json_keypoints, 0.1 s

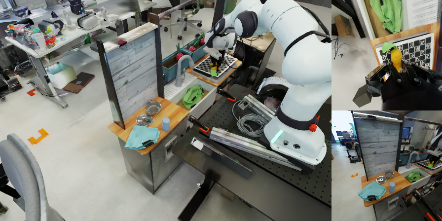R 570 -458 58, 3 0 -100, 98 -21 3, 26. Camera -13 716 898, 48 -53 -70, -74 -67 0
{"arm": {"points": [567.0, -458.6, 177.6, 548.0, -453.3, 57.1, 592.7, -462.8, 58.3]}}

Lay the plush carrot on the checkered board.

{"arm": {"points": [565.4, -461.0, 179.4, 555.2, -458.6, 59.4, 574.8, -462.8, 59.4]}}
